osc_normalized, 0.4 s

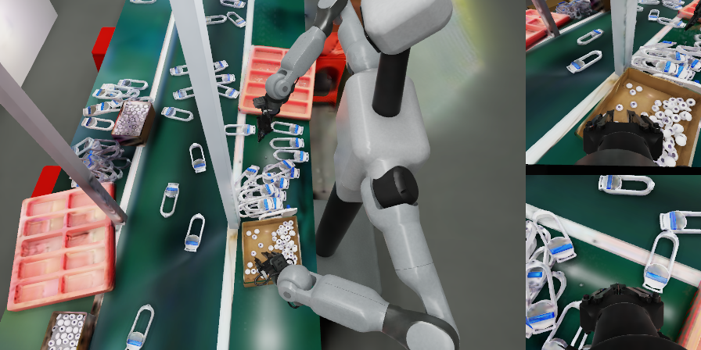R 348 -276 29, 23 14 -96, 43 -90 -3, 4. L 328 258 66, 40 -51 -76, -79 -62 0, 29. Camera 306 632 1272, 1 -51 -86, -100 -3 0

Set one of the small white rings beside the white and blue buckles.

[-0.032, -0.044, 0.000, -0.209, 0.316, 0.235, 1.00, 0.000, 0.000, 0.000, 0.000, 0.000, 0.000, 0.38]
